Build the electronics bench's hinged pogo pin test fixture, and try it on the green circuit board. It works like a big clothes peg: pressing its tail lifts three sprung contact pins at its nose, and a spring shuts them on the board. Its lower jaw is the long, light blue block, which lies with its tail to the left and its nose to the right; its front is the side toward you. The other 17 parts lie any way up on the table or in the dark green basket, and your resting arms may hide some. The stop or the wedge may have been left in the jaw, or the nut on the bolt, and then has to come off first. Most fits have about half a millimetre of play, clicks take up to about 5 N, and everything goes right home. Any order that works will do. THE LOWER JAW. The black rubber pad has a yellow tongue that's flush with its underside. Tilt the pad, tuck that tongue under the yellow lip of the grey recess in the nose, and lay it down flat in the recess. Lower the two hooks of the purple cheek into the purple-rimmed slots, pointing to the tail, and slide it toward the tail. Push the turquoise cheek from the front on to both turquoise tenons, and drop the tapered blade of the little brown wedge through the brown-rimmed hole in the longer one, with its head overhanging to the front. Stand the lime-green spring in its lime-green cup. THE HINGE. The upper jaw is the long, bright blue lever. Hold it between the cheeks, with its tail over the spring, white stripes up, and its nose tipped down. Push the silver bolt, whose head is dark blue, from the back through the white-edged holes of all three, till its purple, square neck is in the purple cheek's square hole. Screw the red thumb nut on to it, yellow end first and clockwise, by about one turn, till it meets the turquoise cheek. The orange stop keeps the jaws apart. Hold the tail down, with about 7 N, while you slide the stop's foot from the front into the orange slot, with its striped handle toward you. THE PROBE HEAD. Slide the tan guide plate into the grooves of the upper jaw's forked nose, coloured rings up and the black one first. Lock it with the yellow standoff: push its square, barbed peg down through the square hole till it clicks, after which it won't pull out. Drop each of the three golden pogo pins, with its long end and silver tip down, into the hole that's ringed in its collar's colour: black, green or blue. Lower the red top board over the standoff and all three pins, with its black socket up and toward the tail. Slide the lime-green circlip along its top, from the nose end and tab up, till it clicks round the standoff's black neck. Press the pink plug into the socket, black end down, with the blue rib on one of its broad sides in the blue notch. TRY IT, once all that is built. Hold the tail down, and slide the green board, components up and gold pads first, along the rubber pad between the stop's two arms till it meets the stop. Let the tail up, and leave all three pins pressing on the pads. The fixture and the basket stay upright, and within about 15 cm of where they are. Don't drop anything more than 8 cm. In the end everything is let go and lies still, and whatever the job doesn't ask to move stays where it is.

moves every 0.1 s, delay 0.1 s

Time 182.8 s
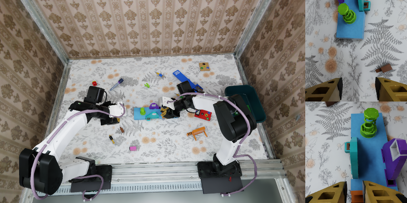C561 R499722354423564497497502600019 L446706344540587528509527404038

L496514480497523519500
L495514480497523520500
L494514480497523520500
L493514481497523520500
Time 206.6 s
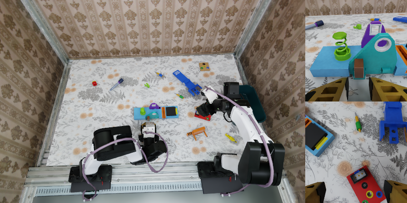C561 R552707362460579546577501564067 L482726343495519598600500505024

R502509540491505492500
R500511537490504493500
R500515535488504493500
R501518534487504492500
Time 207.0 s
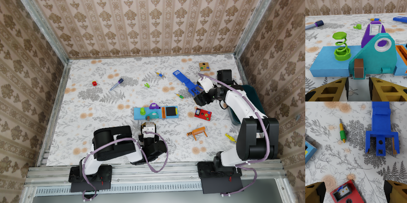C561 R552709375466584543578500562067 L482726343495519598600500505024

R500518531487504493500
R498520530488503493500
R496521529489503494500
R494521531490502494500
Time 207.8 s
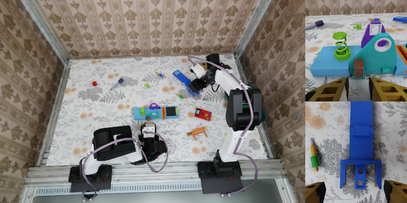C561 R550715396474590536580499561067 L482726343495519598600500505024

R496521510491502495500
R497518504492502496500
R497517501492502497500
R497516500492502497500
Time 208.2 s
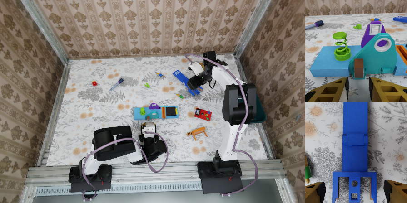C561 R549718400476591534580499560067 L482726343495519598600500505024

R496518502493501497500
R495519501493501497500
R495519501493501497500
R495518502493501497500
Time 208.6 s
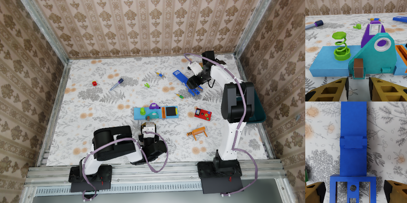C561 R548720402477592533580499560067 L482726343495519598600500505024

R496515501493501497500
R497514498493501497500
R497513495493501498500
R497513494494501498500
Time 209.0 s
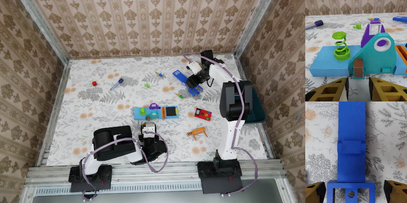C561 R548721404477592532580499560067 L482726343495519598600500505024

R497513494494501498500
R497513494494501498500
R498512495494501498500
R499508496496501499500
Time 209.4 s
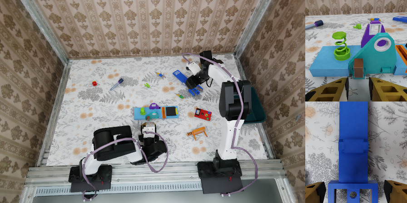C561 R547723403479593529580500560067 L482726343495519598600500505024

R501502498
hold
hold
R500498501
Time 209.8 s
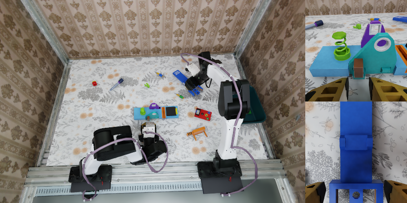C561 R547724402479594527581501559067 L482726343495519598600500505024

R500498501
R500498501
R500498501
R500498501
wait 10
R500505503497501497500
R499511505494501495500
R500513503494501495500
R498523497492501496500
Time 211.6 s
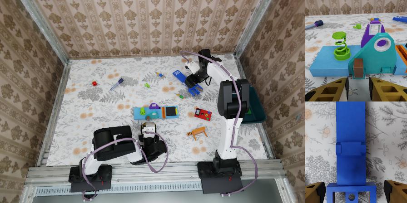C561 R547722407481594530581498559067 L482726343495519598600500505024

R498527492492501497500
R498525495493500498500
R497522497495500498500
R497520498495500499500
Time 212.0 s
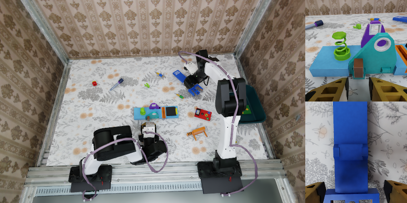C561 R547726405483595525581499558067 L482726343495519598600500505024

R497520497496500499500
R498519497496500499500
R498519496496500499500
R498519496496500499500
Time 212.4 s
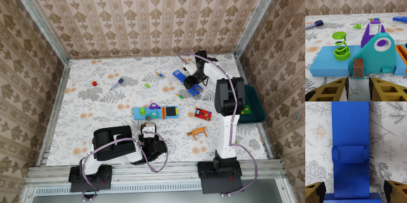C561 R546728406483596524581500558067 L482726343495519598600500505024

R498518496496500499500
R498516497497500499500
R498515497497500499500
R498514497
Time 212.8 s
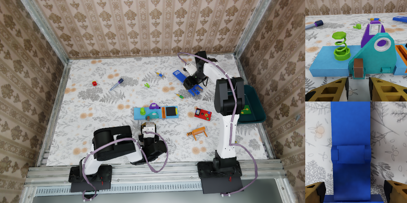C561 R546729405483596523581500558067 L482726343495519598600500505024

R498514497
R498512498
R500508499
R501503500
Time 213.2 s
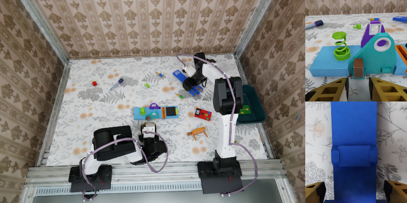C561 R546733404484597521581501558067 L482726343495519598600500505024

hold
hold
R501500500500500500462
R501500499500500500462
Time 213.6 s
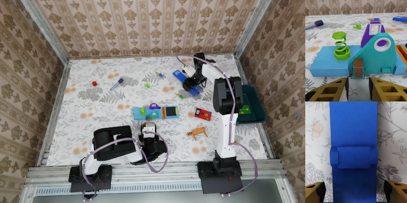C561 R546733405484596521581501558049 L482726343495519598600500505024

R501500499500500500480
R500500499500500500487
R500500499500500500487
R500500499500500500487
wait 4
R496490497500496502490
R492479496501492503490
R484470490503486505490
R476461484505480506490
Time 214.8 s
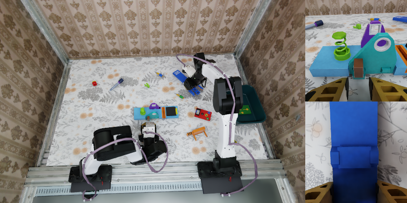C561 R545732404483596520579501561043 L482726343495519598600500505024

R466450477507475507490
R458441473510472508490
R454441473511473508490
R456446473511474508490
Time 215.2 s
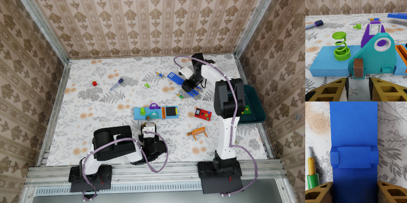C561 R537724397476595520566501575043 L482726343495519598600500505024

R462456476509478507490
R464462475508479507490
R463463474508479507490
R463463475509480508490
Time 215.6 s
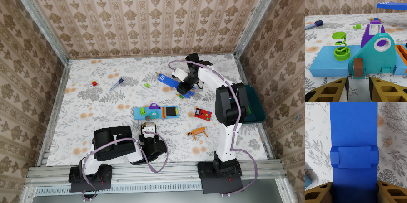C561 R527718389469593519551499586043 L482726343495519598600500505024

R460461475510479508490
R459461475511478509490
R462463479512479509490
R461466477512479510490
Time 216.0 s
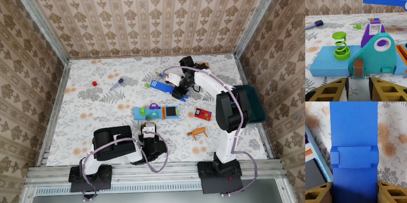C561 R516713379462591516533497594043 L482726343495519598600500505024

R460468475512478510490
R464470479511480509490
R465472478511480509490
R467475478511480510490
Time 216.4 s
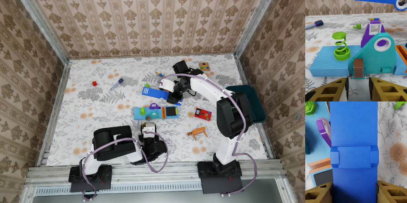C561 R508711372457589514519494598043 L482726343495519598600500505024

R471478479511481509490
R472479482511482509490
R477480489511486509490
R481482493510489509490
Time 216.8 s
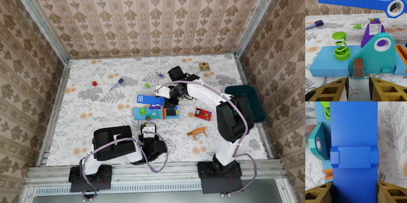C561 R502713365454588511506491599043 L482726343495519598600500505024

R485484493508492508490
R487485493506493508490
R488484493505494507490
R488481495505495507490
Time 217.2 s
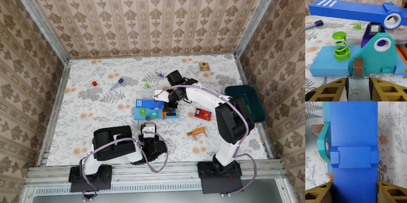C561 R502716362454588510503490599043 L482726343495519598600500505024

R488481497506495508490
R488482499506495508490
R488482499505495507490
R489485498504495507490
